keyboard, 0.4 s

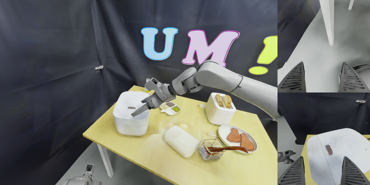R -6 438 506, -64 71 31, 44 0 90, 119. L -319 901 292, -18 92 35, 98 18 4, 119. Base. Head 0 33. Camera 673, 0 55 84, 100 1 0

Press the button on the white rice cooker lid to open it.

R> x1 B 20 1 1.7
